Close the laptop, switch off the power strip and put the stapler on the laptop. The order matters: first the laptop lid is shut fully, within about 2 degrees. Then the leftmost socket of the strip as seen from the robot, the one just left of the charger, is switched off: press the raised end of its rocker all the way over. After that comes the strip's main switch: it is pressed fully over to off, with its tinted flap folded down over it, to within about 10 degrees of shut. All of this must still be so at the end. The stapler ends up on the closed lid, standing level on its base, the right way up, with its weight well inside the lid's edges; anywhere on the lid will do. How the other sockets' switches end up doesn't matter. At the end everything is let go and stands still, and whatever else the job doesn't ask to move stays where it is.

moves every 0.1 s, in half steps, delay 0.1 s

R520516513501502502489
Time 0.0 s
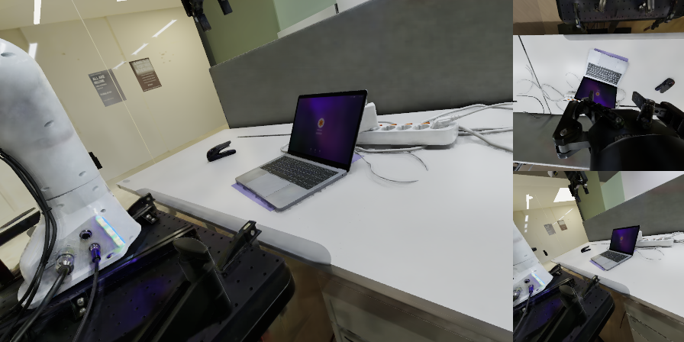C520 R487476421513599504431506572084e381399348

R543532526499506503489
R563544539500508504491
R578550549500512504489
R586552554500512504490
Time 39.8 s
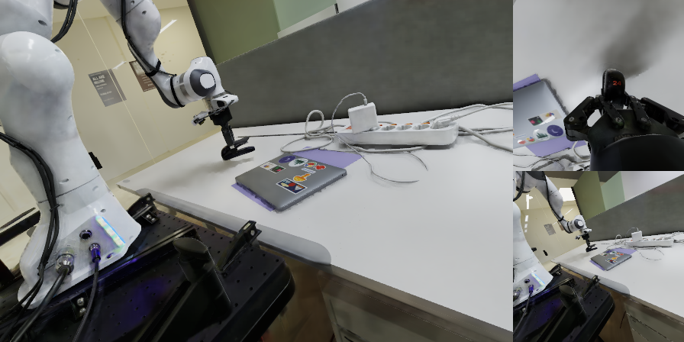C520 R457570495501600498490502600037e420423421

R530480398
R530480402503496503490
R530480402503496503490
R532480401503496503490
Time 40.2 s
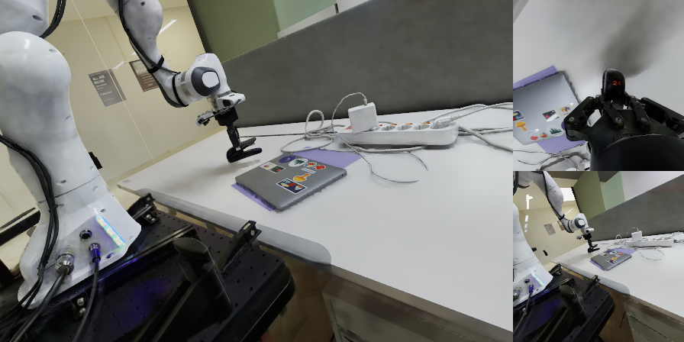C520 R465570481501600498490502600037e423419416

R529480405
R531480404
R532480403
R530480406
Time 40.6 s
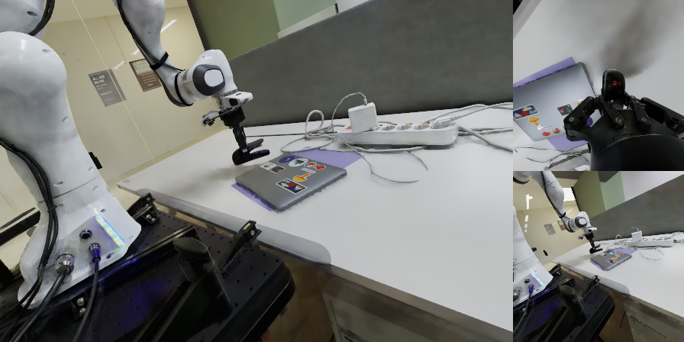C520 R471570470501600498490502599037e425417412

R531480406
R531480406
R530480408
R532482408
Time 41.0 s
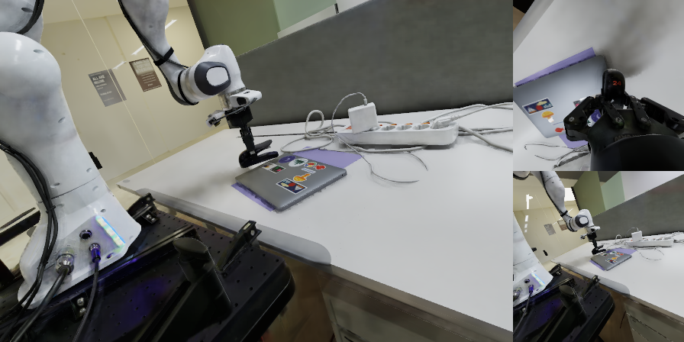C520 R478570457501600498490502599037e429415407

R530482413
R526484419
R517484435
R507496452
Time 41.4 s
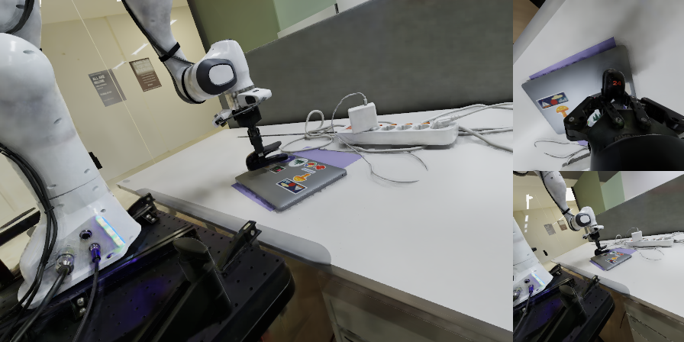C520 R485570445500600498490502599037e432413403

R499504466
R496510474
R496514480
R496516484
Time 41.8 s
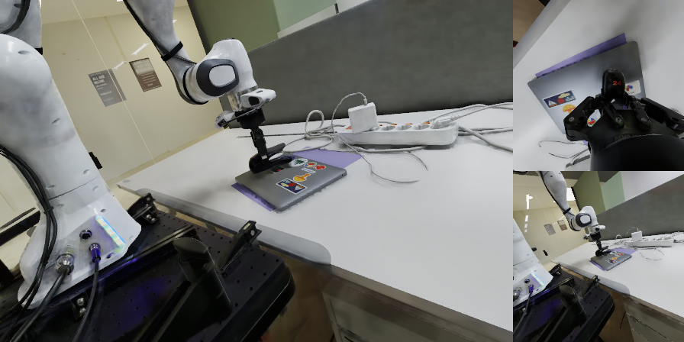C520 R486571440500600498490502599037e433413401

R496518489
R494520491
R493520494
R494520496
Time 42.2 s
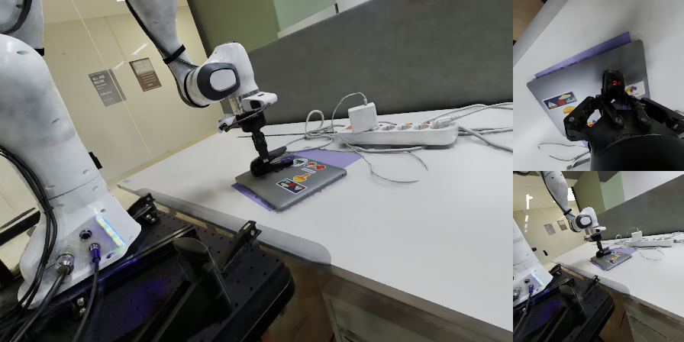C520 R487573439500600498490502599037e434414402

R495514498
R494514496
R494514496503498501531
R494514496503498501531
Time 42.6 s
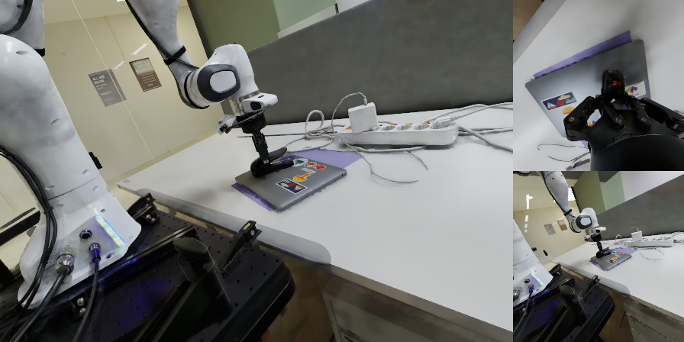C520 R487574439501600499490502599037e435415402

R494514496503498501531
R494512496503498501524
R494508496503498501516
R497502497503498501508
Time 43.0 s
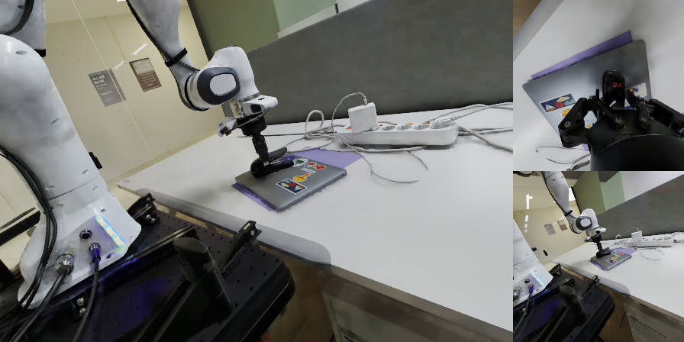C520 R486575439500600499489501599064e436416403

R499498496
R499494496
R497494497
R497494499
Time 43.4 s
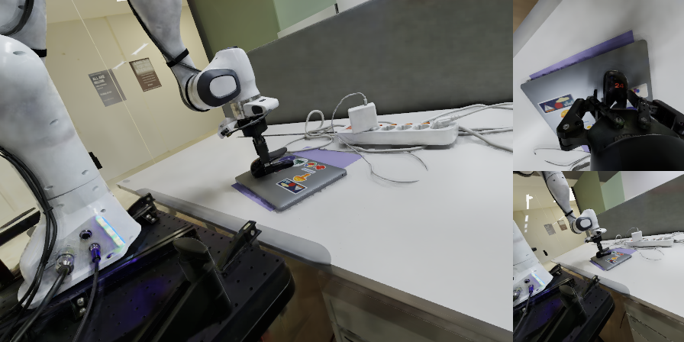C520 R486576439500600500489500599068e436416402

R496494500
R498494501
R498494501
R498494501
R497494499
R497496499
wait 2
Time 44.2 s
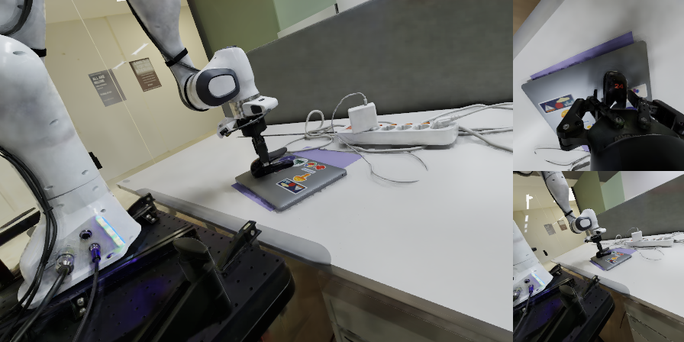C520 R486575439500600500489500599068e436416402

hold
R500462500498500501516
R500426500498500501516
R499388498498500501515
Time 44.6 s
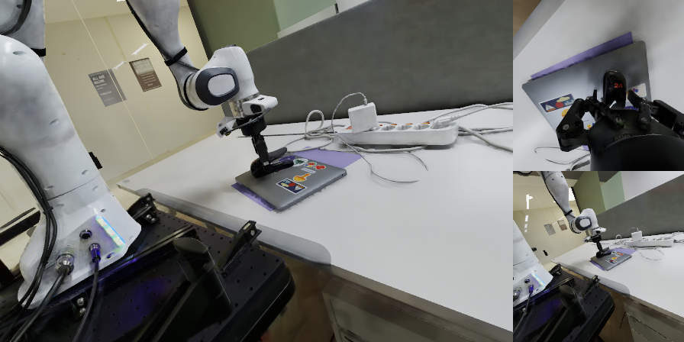C520 R486574439500600501489499599074e435414401

R496362495496500501506
R491350493
R487348490
R487394488
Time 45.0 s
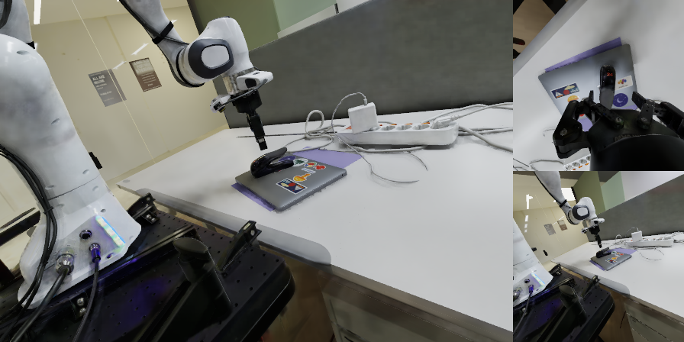C520 R487556440500600502488498599084e426406392

R488438485
R490478485494502500500
R494500485494502500500
R497508488492502501500
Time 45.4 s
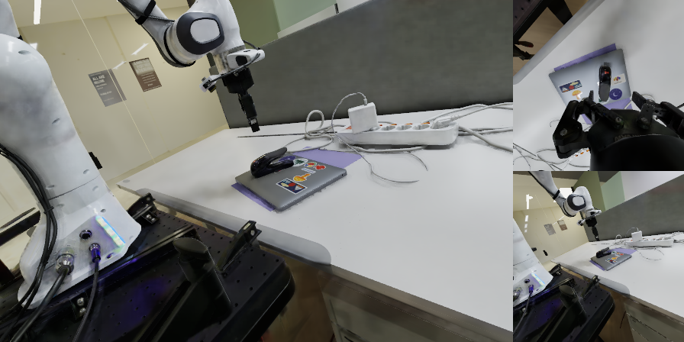C520 R486544440500600503487497599084e418401384

R501506493494502500500
R503504497494502500500
hold
R504502500
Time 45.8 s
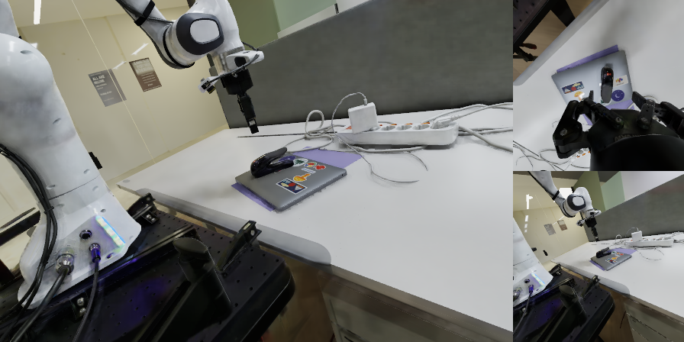C520 R485545438500600501488500599084e418401384

R506500504
R506500504
R506502504
R505502502
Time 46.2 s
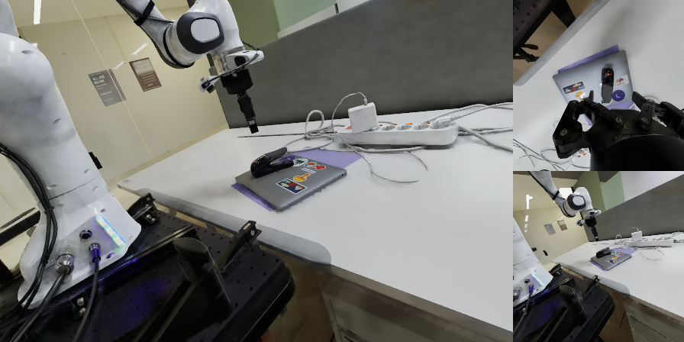C520 R485545438500600500488500599084e418401384

R503504501
hold
hold
hold
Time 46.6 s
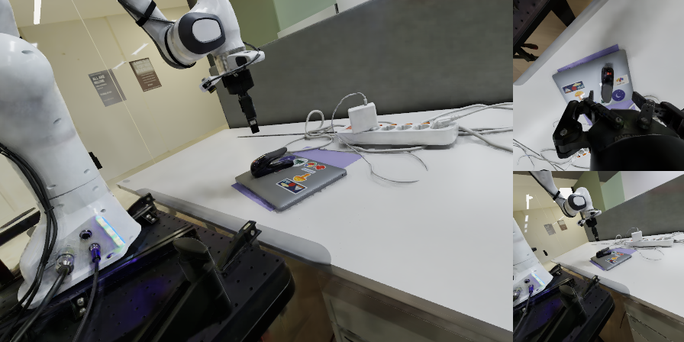C520 R486545439500600499488501599084e419401385

hold
hold
hold
hold
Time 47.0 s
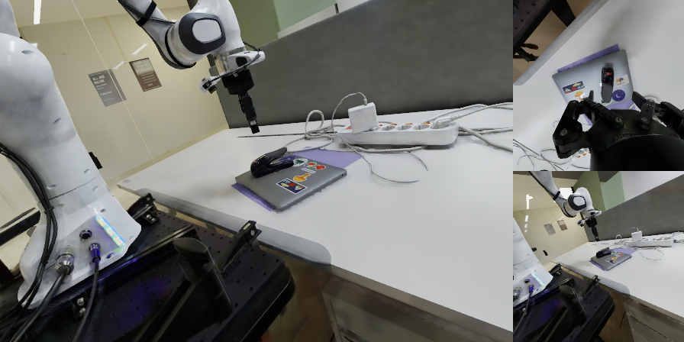C520 R486545439500600499488501599084e419401385

hold
hold
hold
hold
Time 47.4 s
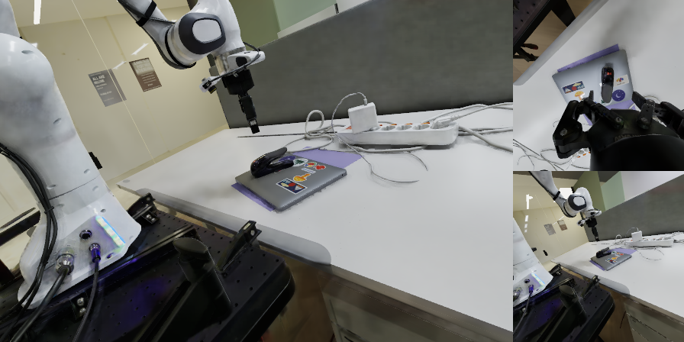C520 R486545439500600499488501599084e419401385

hold
hold
hold
hold
